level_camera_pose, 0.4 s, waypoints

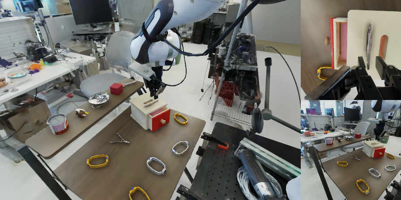R 18 446 698, -1 100 0, -67 -1 75, 26. Camera 611, 0 56 83, 100 0 0
R504612424499600500433499575026

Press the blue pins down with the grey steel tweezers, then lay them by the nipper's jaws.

R504614426501600500434501575026
